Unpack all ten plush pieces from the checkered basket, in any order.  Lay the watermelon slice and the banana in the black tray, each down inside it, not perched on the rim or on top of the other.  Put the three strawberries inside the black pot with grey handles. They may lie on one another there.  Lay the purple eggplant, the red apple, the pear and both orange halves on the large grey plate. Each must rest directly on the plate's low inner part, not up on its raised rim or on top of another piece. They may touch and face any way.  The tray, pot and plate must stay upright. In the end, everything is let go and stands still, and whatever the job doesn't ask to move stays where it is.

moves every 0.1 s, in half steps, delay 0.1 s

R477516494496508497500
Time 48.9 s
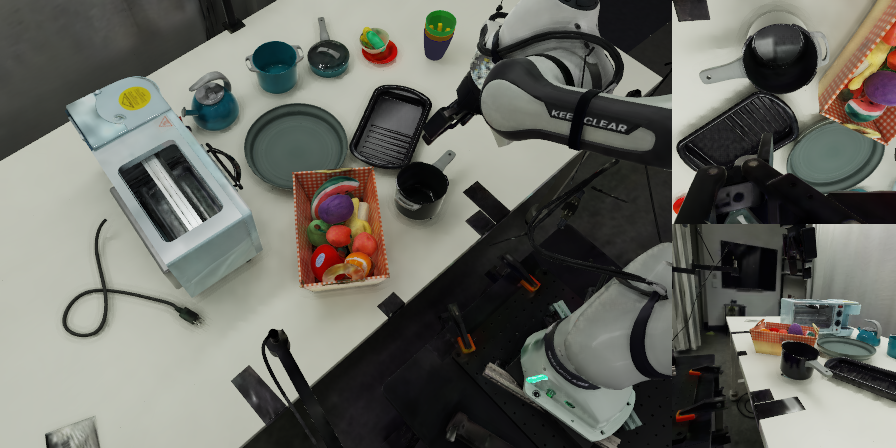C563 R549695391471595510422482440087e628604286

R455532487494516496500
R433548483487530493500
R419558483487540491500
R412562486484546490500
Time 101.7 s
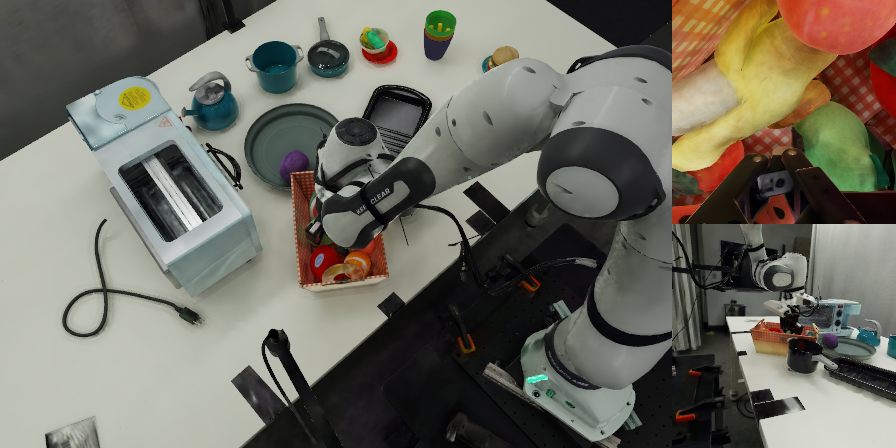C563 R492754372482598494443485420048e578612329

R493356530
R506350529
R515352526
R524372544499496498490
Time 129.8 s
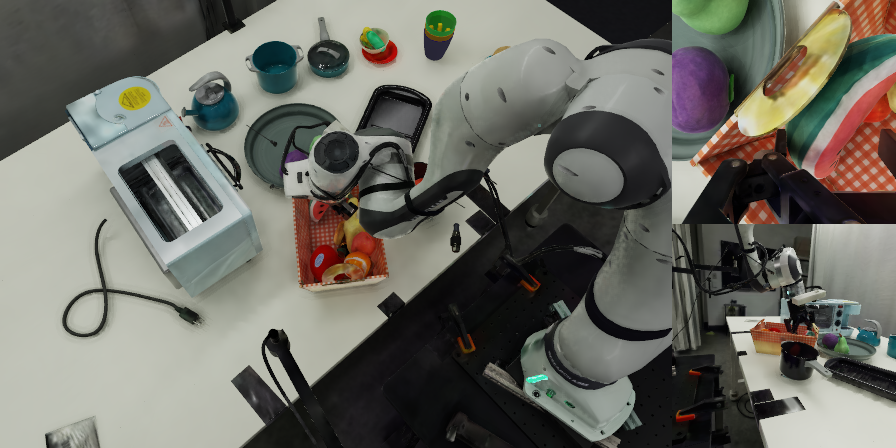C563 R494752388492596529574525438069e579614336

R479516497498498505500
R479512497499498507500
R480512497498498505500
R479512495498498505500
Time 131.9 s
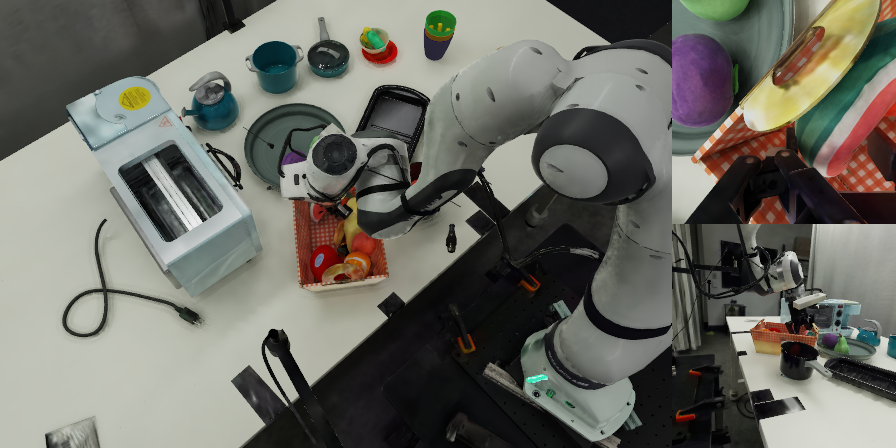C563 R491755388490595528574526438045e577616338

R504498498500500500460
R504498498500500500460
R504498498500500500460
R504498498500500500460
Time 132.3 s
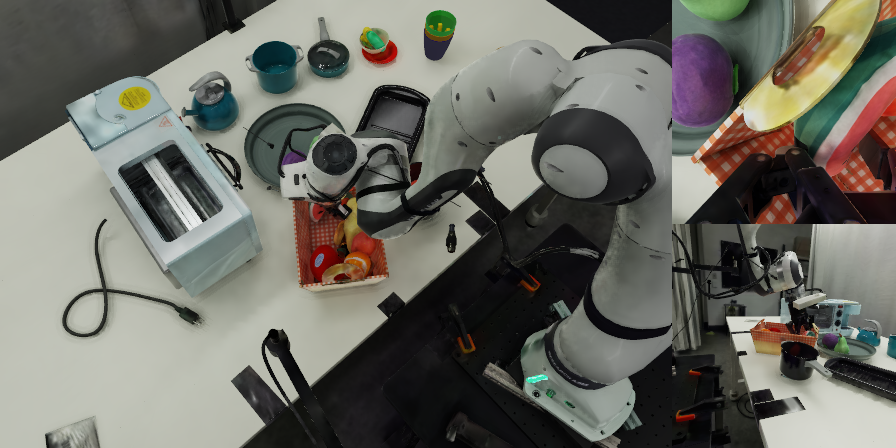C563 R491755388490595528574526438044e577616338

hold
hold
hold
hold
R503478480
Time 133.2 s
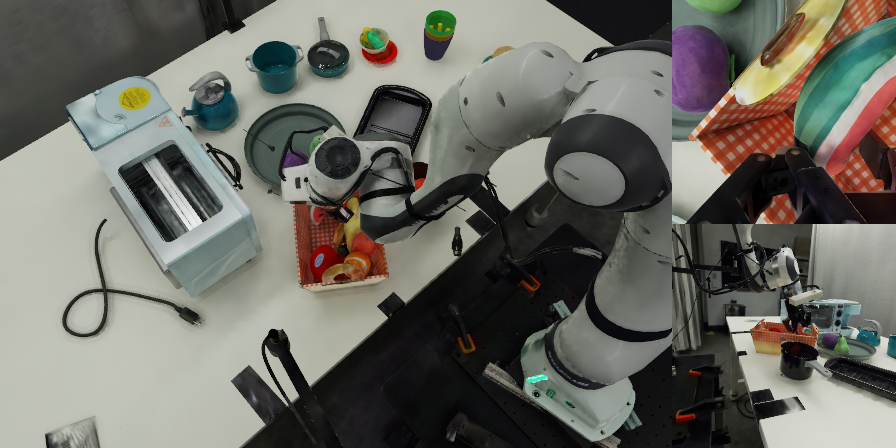C563 R492747381488595528573528438044e582611330

R557412462
R573418490496502500490
R581424508493504504490
R582436528489504505490
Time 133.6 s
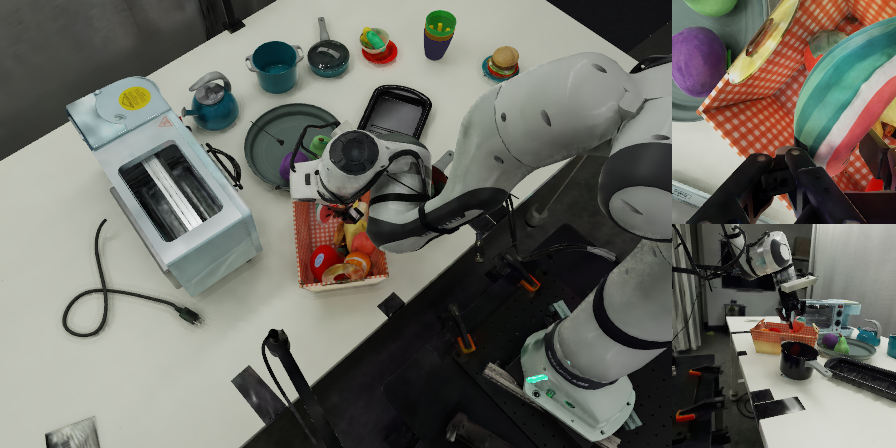C563 R499737379487596526571528436044e588605320

R578446539488504508490
R571456547488504511490
R566464554487504514490
R560472561487504514490
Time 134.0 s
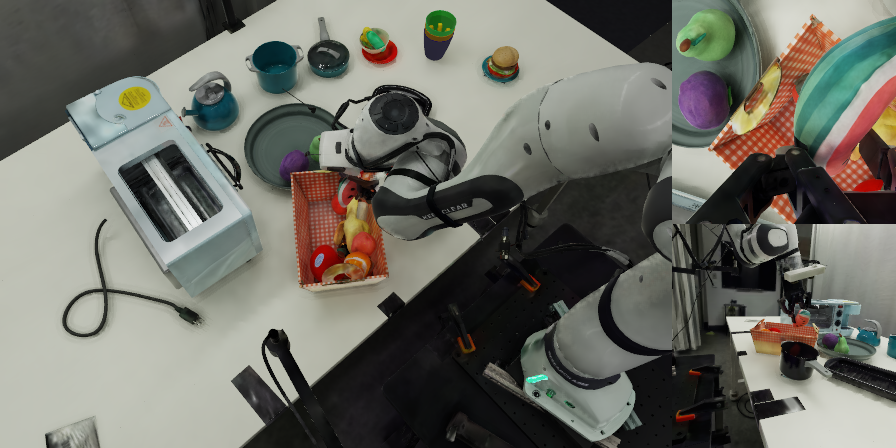C563 R510729386483596521567527431044e595602312

R555476564487502514490
R548484568486502512490
R543490568484502513490
R534496572481502512490
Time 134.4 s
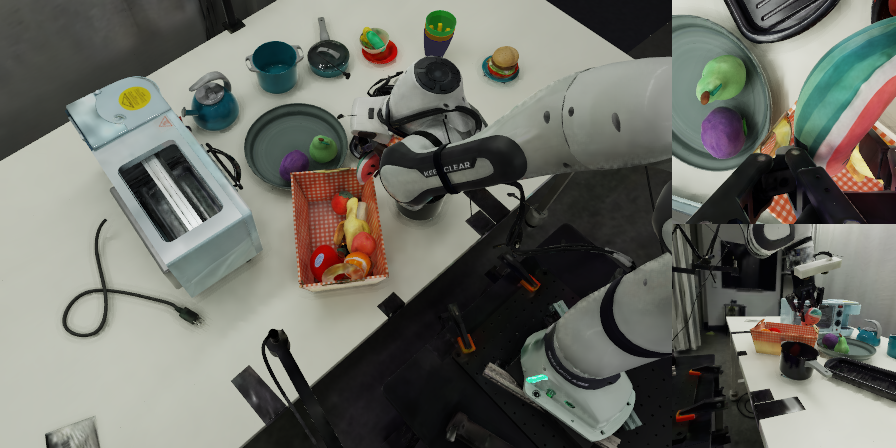C563 R521726397477596518561529427044e598602311

R526498577480502513490
R516506584478500514490
R509516588479500515490
R502526593477500516490
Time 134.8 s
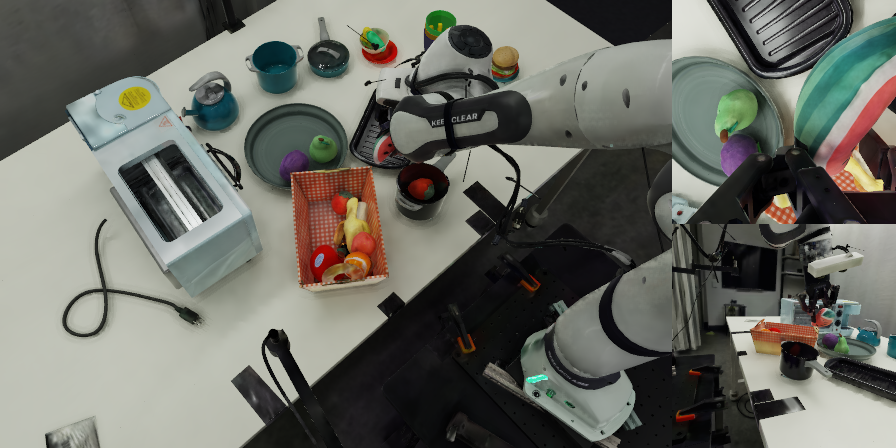C563 R529724410471595513556528422044e598602317

R497534596477500516490
R493538596477500516490
R491540597477500516490
R489544598477500516490
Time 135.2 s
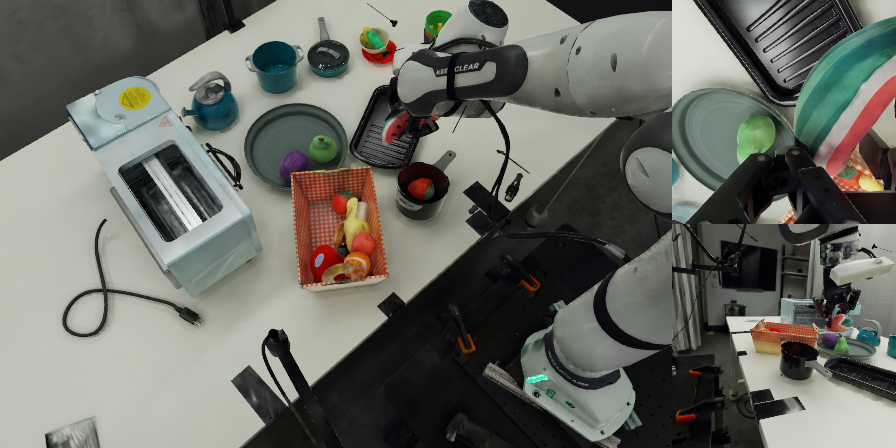C563 R534728423467594507551524417044e597606327

R489546598478500518490
R487548598478500518490
R486552597478500518490
R485554598481498516490
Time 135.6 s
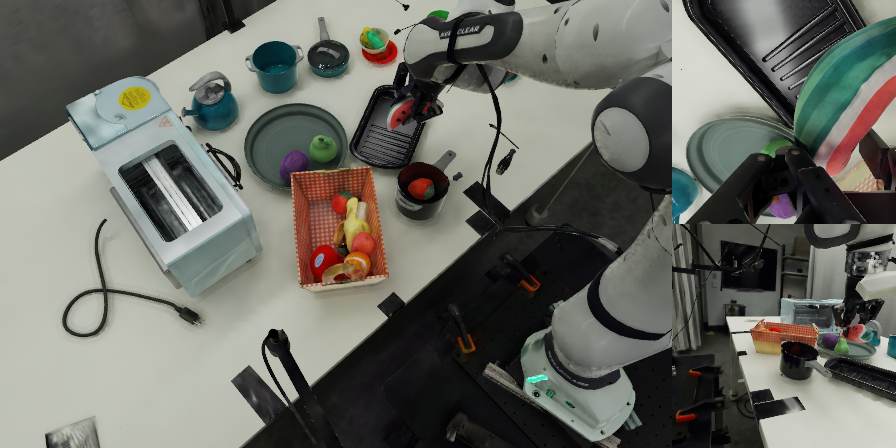C563 R537733435463593501546520414044e595611339

R483554599483496515490
R482554592487494514490
R480550584491494513490
R478544572493492513490
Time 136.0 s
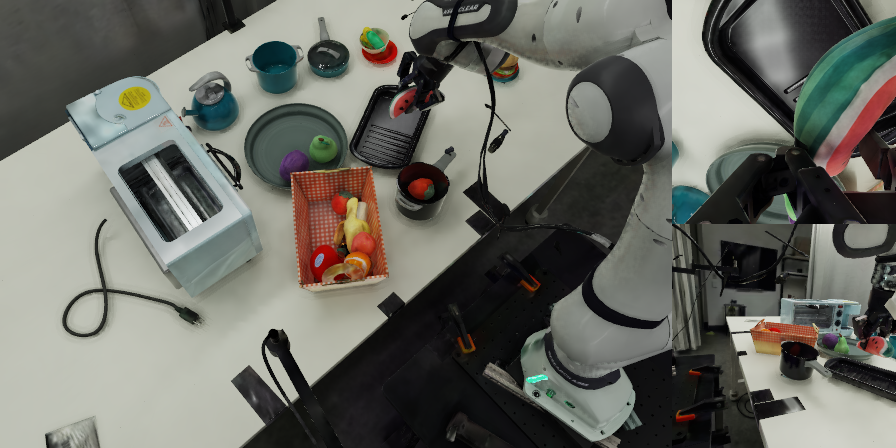C563 R539738446461592498545518412044e594617349

R475532548494492510490
R473528540494492510490
R474524533496492509490
R478522531496492509490
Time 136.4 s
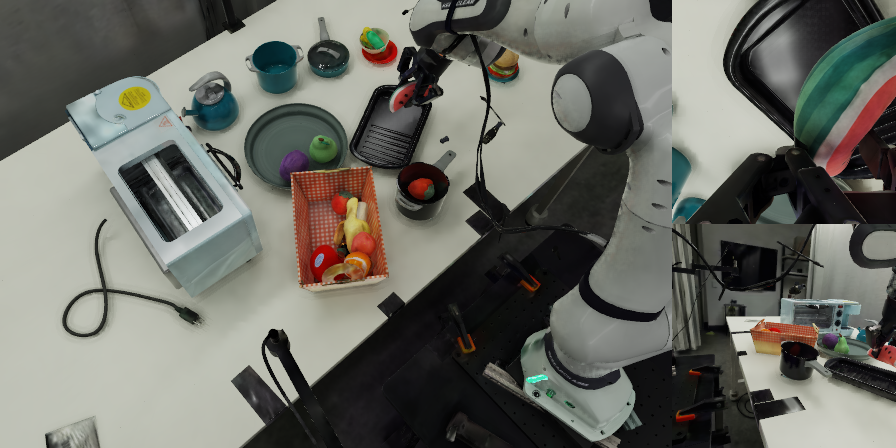C563 R539742453460592498545518412044e594622355

R481522528495492507490
R481522525493492508490
R483522524495492507490
R483522524495492507490
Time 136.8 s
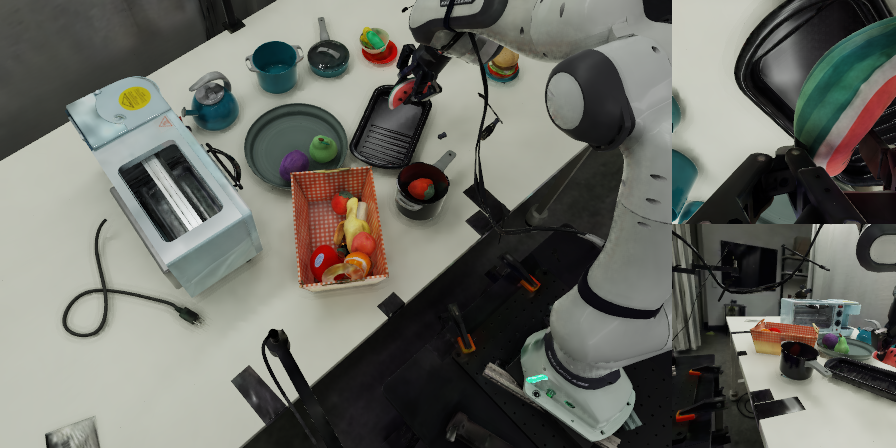C563 R539743456459591498544518412044e594624357

R484524522495492507490
R483520515495492507490
R483518511495492507490
R481514507495492507490
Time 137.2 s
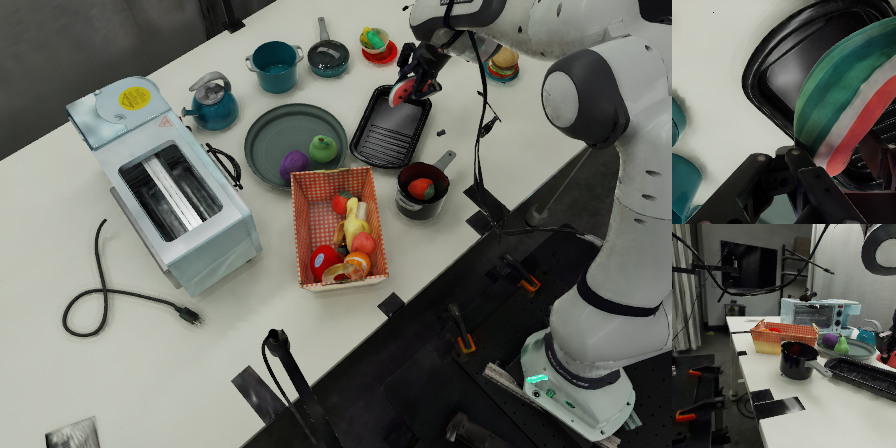C563 R540745458459591498544518412044e593626359

R480512506495490507490
R479512504495490507490
R483510506496494506490
R486508507498496505490
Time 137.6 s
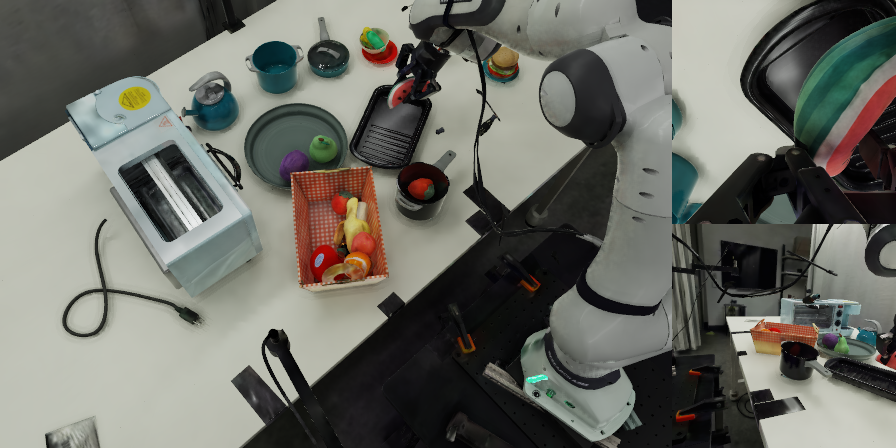C563 R539746458458591495547517413044e593628361

R489504505
R492498502
R493494499
R496494497
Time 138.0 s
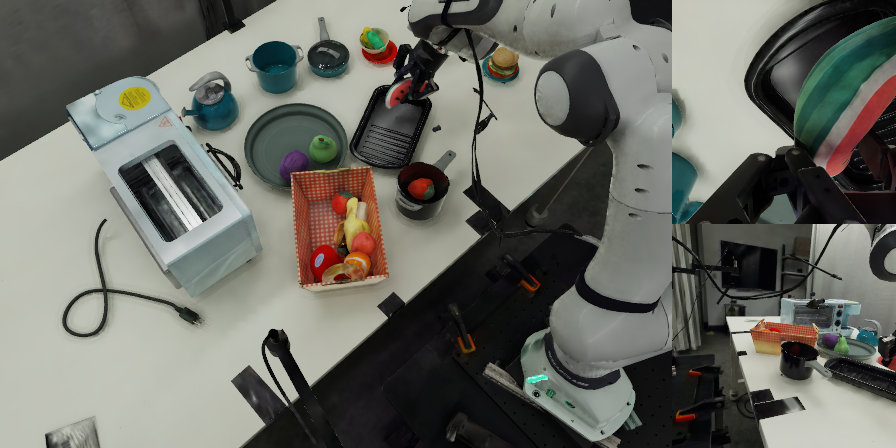C563 R538747459457590494547517414044e593629362

R498494496
R502496495
R502498495
R502498495
R502498495
R502498495
R503498496
R503498496
R503498496
R491518491
R483534488
R478546489
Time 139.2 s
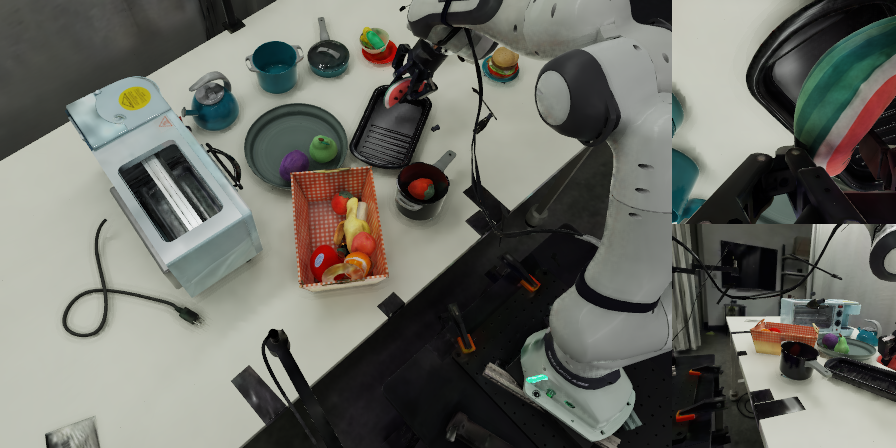C563 R537747458456590493547517414044e593630362

R480542497
R482544505
R483544511
R482542514
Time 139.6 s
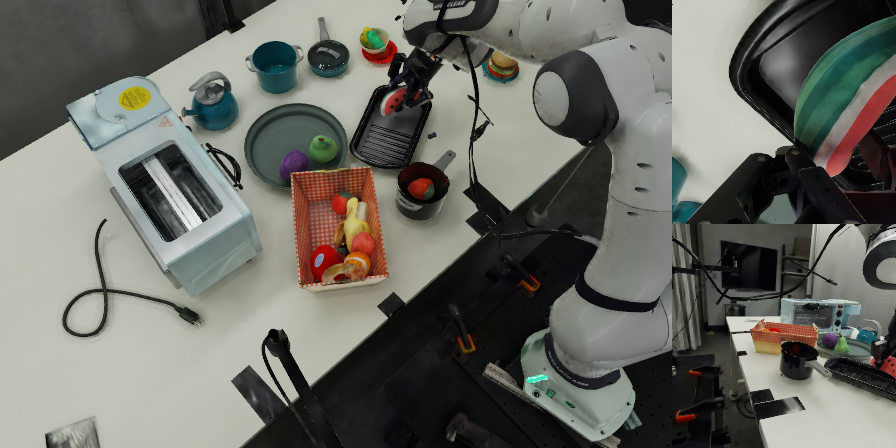C563 R534751455456589492547516413044e592631363

R482540514
R482538514
R483536515
R484536517
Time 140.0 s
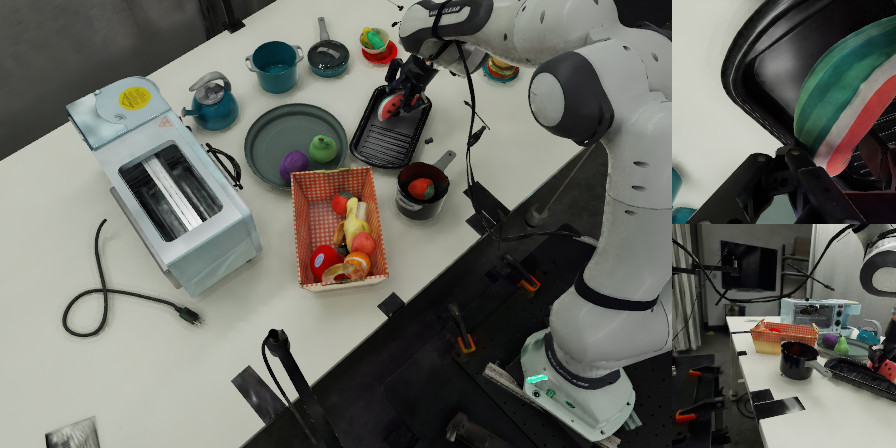C563 R533755455456590492547516413044e592632364

R484534517
R485530519
R488524520
R489520522
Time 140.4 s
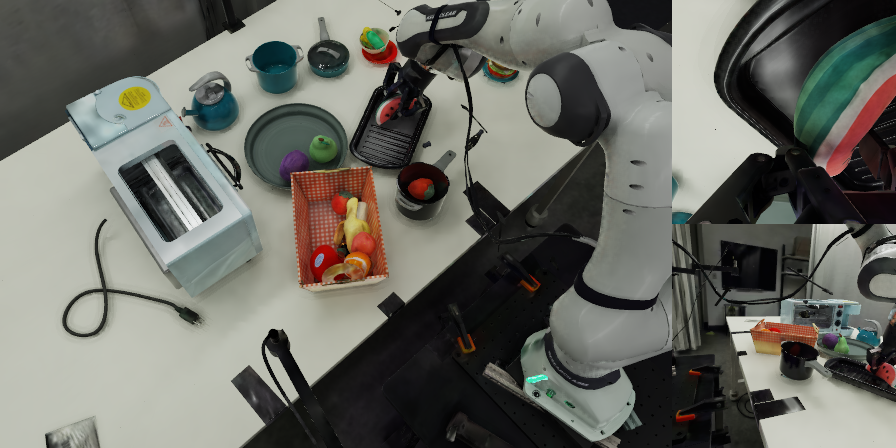C563 R532757454456590492547516413044e591633365

R489516522
R489516522
R489516522
R491516518
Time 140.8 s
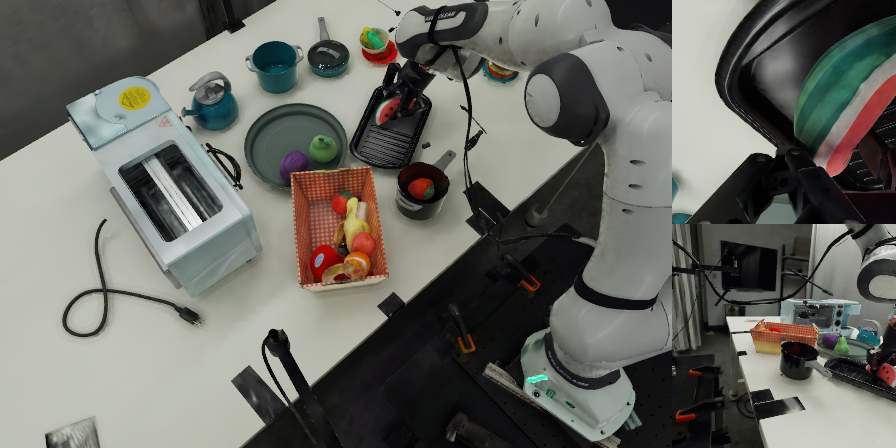C563 R532757455456590493547517413044e591634365

R494512514
R498508510
R501502506
R504498503
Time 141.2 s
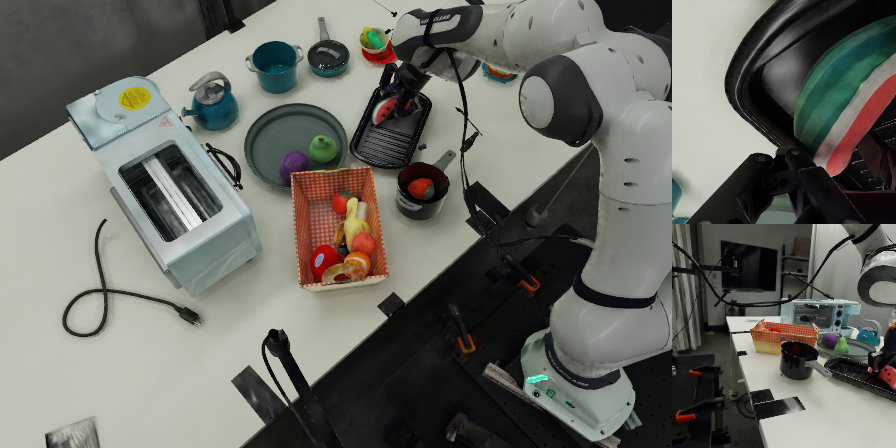C563 R530759457456590495547518414044e590636366

R504498500
R505498497
R503498496
R502498495
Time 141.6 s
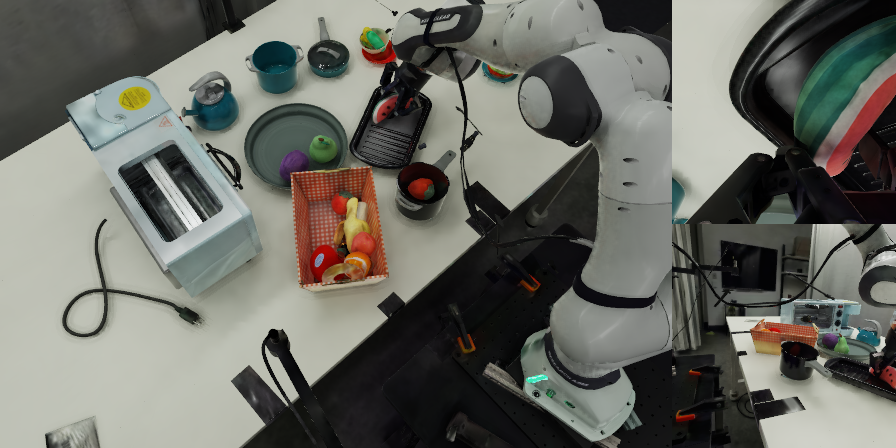C563 R531759457456590495547518414044e590636366

R502498495
R502498495
R502498495
R502498495
R502498495498500501519
R502498495498500501519
R502498495498500501519
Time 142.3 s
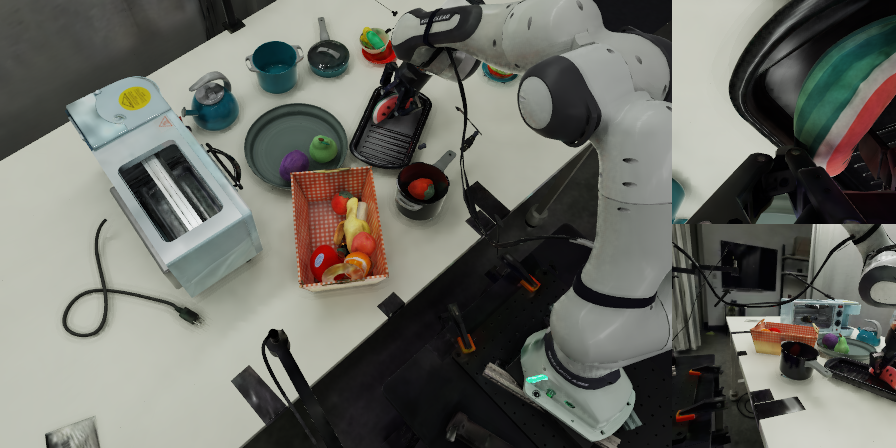C563 R531759457456590495547518413050e590636366

R502498495498500501512
R503498496
R503498496
R503498496
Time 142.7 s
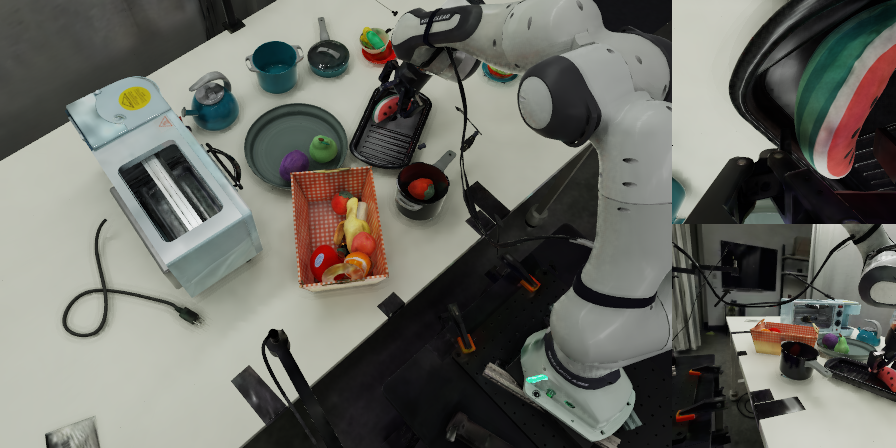C563 R531759457456590495547518413062e590636366

R503498496
R503498496
R501498497
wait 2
R481478489497502499500
R462460479495506496500
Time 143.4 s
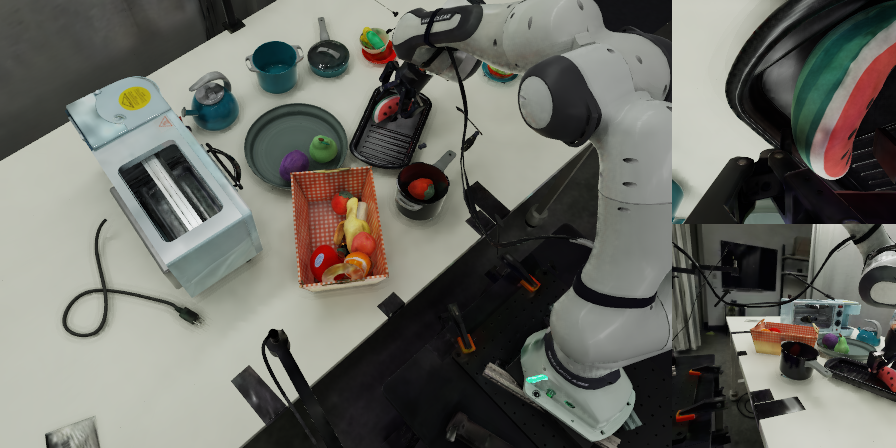C563 R531759457456590494547517413062e590635366

R452444464489514492500
R448434450483520488500
R461434437478524484500
R478438430476528479500
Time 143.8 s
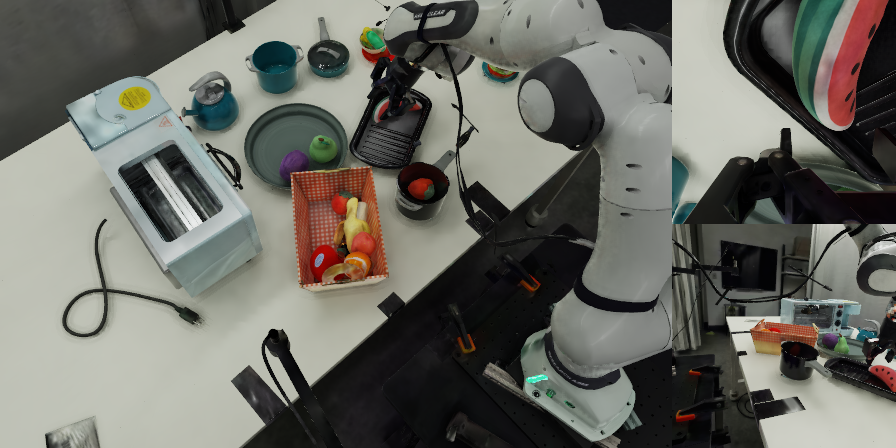C563 R522750451456589490541510409062e588631362

R495444424477530476500
R505448421476530474500
R510452419476530474500
R512454418476532474500
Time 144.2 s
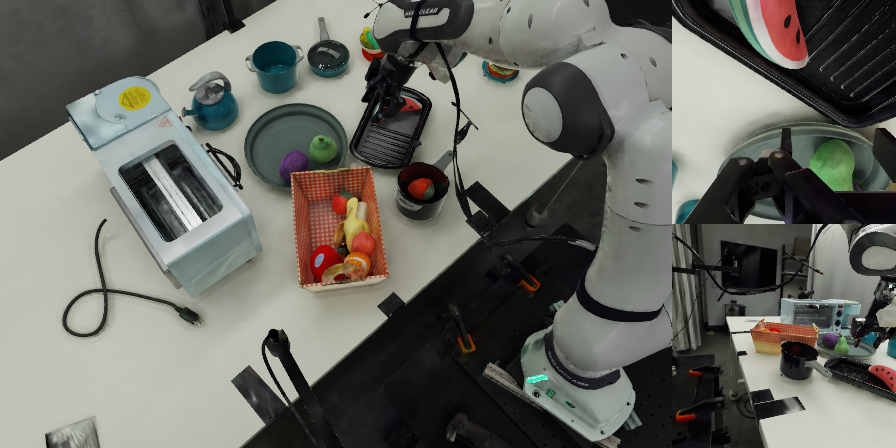C563 R520742440461591483528495404062e586624355

R511456416477532472500
R508460415478532471500
R506464414480532470500
R503466413481532472500
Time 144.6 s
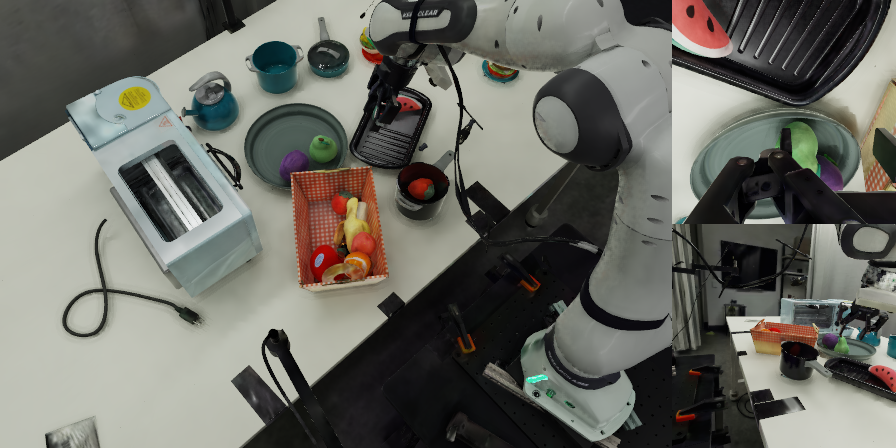C563 R519735427467591476513479403062e586618347

R501472414480532470500
R499474413482532469500
R497480414482532469500
R493484416484532468500
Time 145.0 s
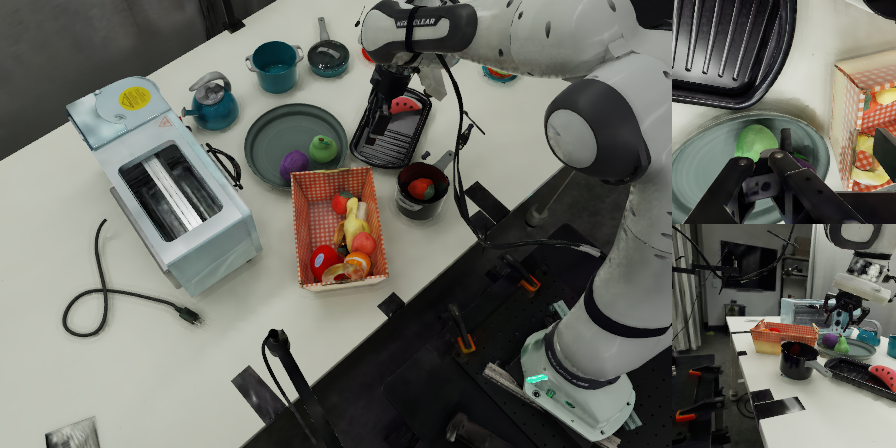C563 R516730411474591468493465406062e586614340

R491490417484530468500
R490492418485530467500
R488496419487530466500
R486498420487532466500
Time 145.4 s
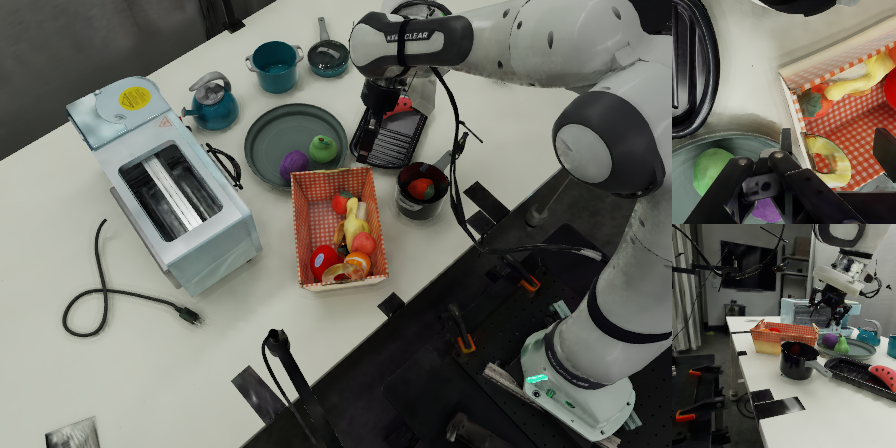C563 R513729397480590461475457413062e585612336

R482500421487530466500
R481502422489530465500
R477504424491526469500
R473506424494522471500
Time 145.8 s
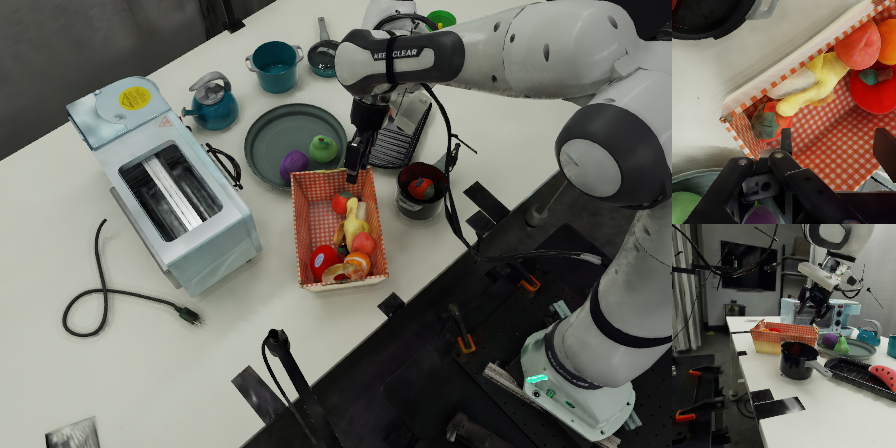C563 R510728386486589456460454421062e584611333

R468508424498516479500
R466508425501512484500
R465510430505508488500
R464510442507506492500
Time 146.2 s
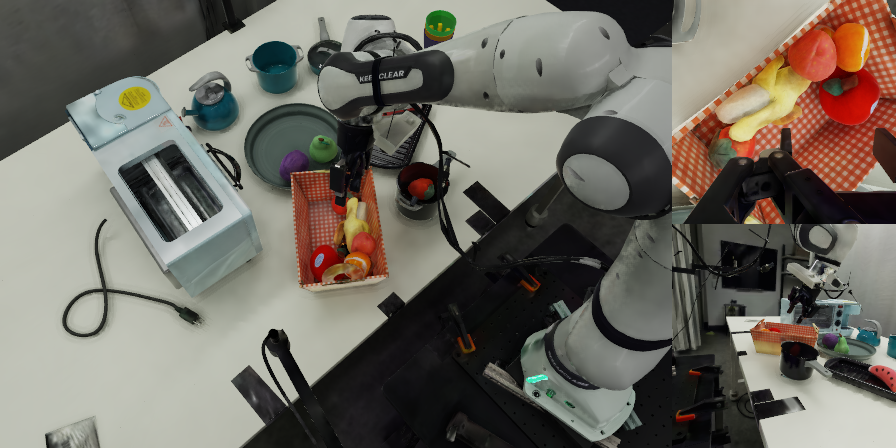C563 R505729373491588453453454425062e583610330

R464510456509506495500
R472508476507506496500
R474508484508508498500
R474508489506508499500
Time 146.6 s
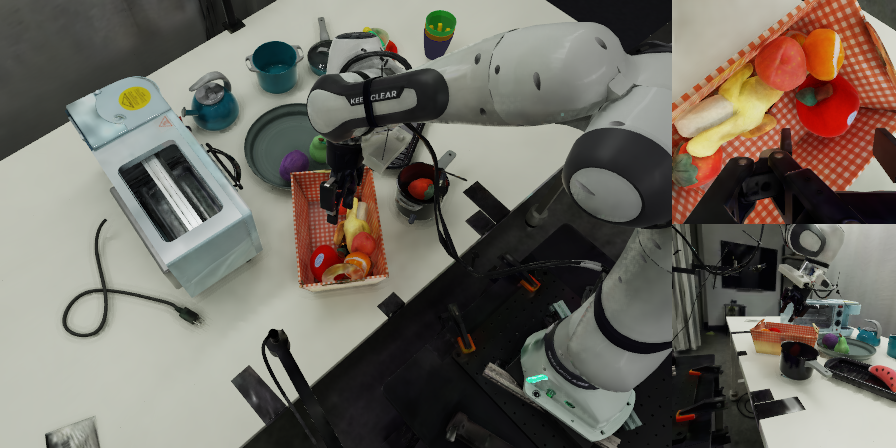C563 R502730366492588453453455424062e582609327

R474510489506508499500
R473508487506506499500
R474508489508506498500
R472508489508506498500
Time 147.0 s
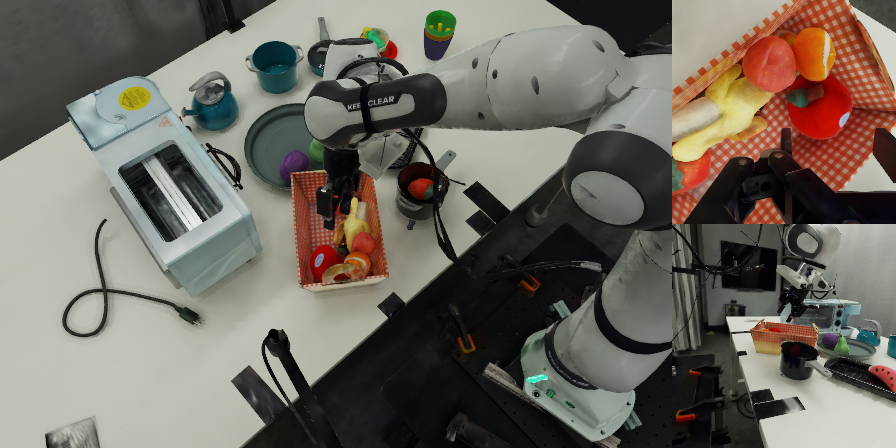C563 R500731363492588453452455424062e582609327

R473508491508506498500
R476508492508506498500
R479508497507508501500
R481506503507508501500
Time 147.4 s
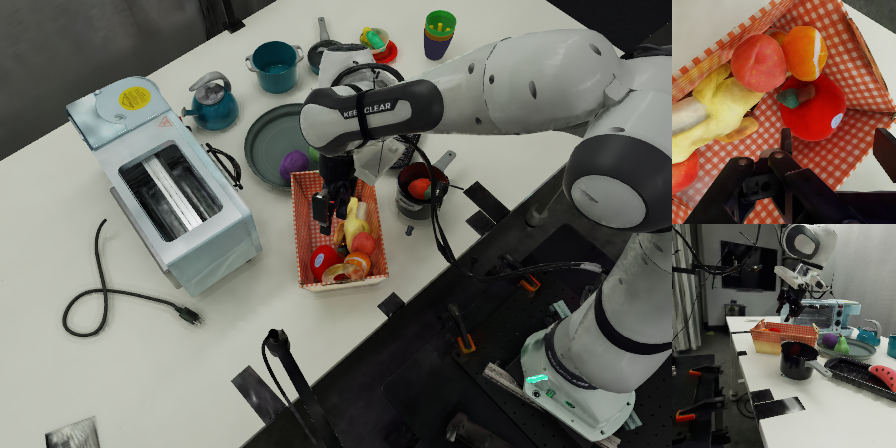C563 R498731361492588453452455424062e582609326

R485504505506506499500
R486504507506506499500
R486504507506506499500
R486504507506506499500
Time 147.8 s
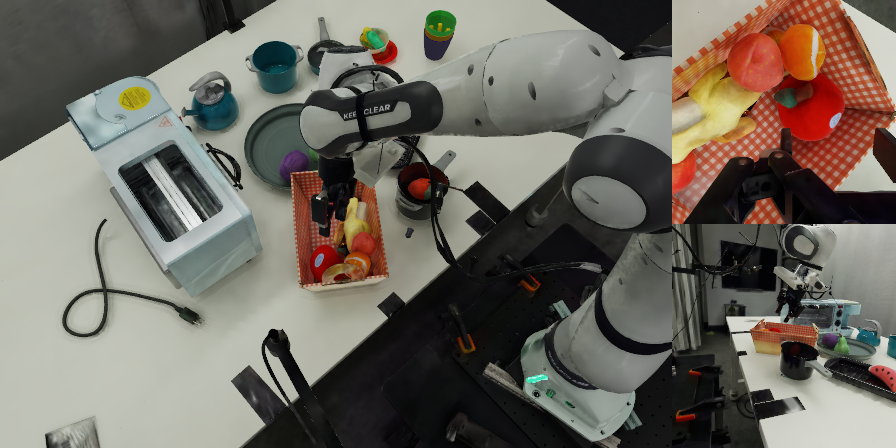C563 R498731361492588453452455425062e582609326

R487502505506504499500
R492502502
R496502502
hold
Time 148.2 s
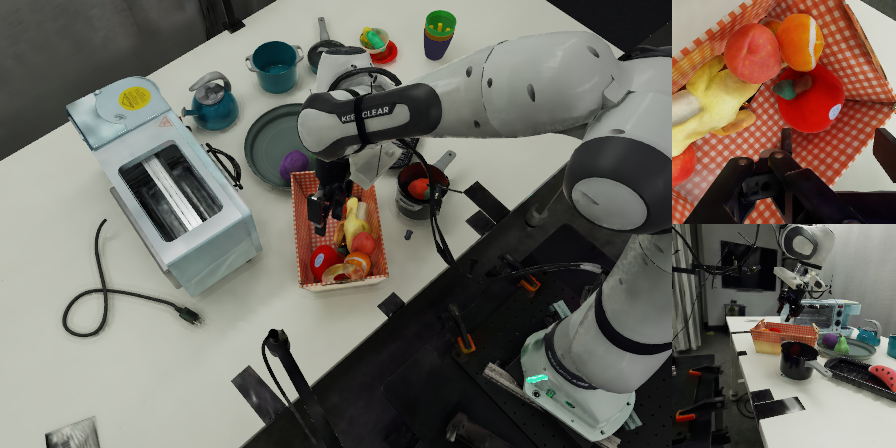C563 R496732361491589455450457425062e581609326

R504502503
R505502504
R504502503
R504502503
R504502503
hold
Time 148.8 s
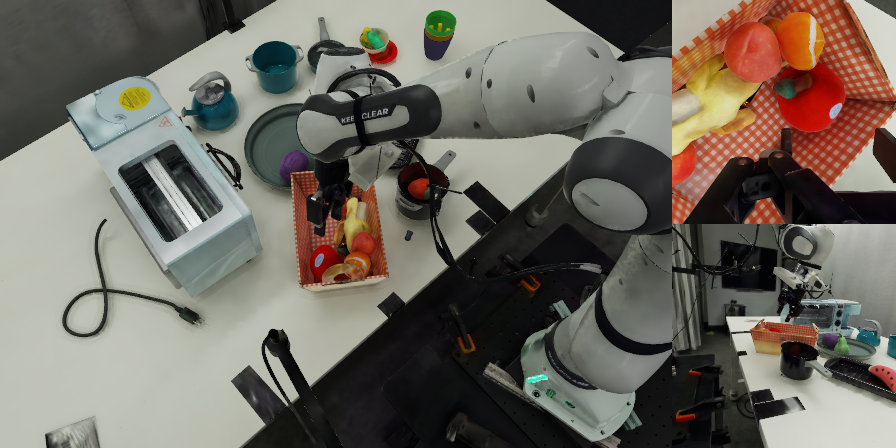C563 R496732361491589456450457424062e581609326

hold
hold
hold
R498528487502500499524
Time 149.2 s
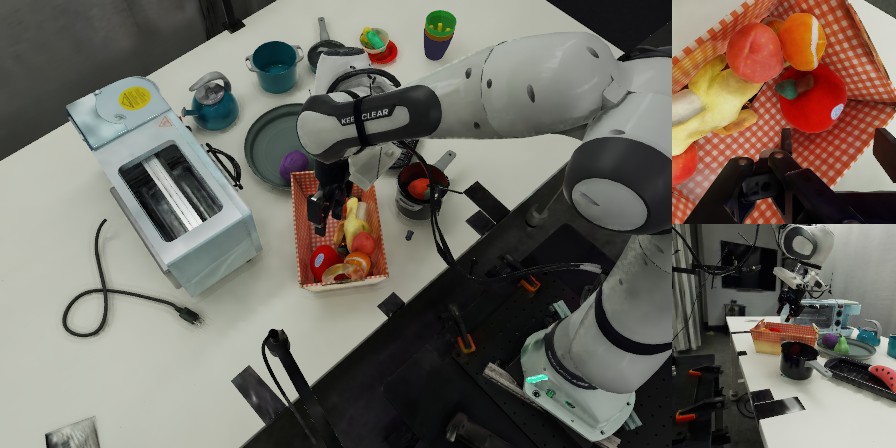C563 R496732362491589456450458424062e581609326

R494554476502498499524
R494566470502498499521
R487582462500498500511
R485584463
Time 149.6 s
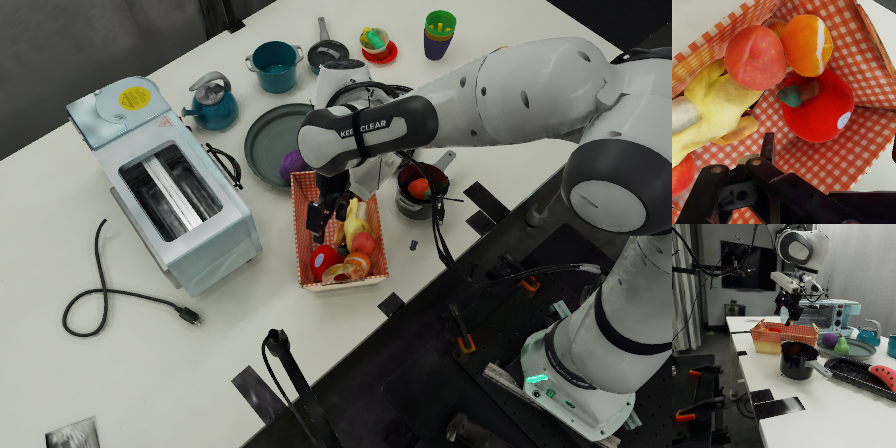C563 R497740358493590458451460423086e579610326

R484582463
R482560473
R481550476
R481540480496502505500
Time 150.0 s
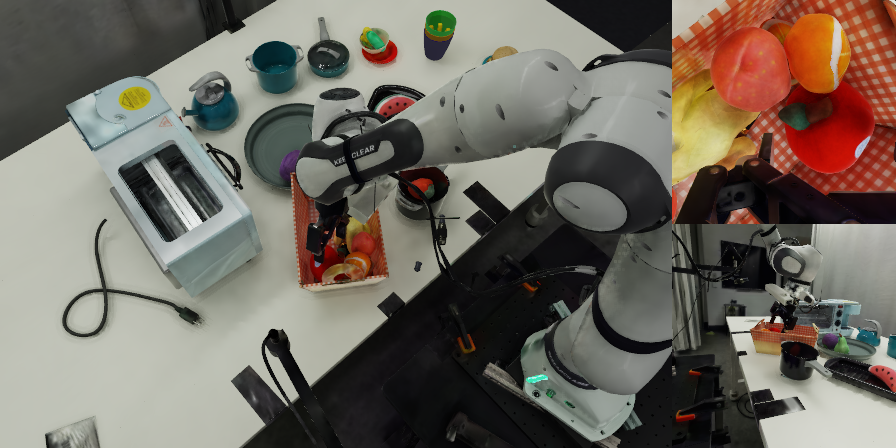C563 R497749354494591459450461422086e576612328

R481538480496502505500
R482536482496500505500
R482532482496500505500
R483530484496500505500
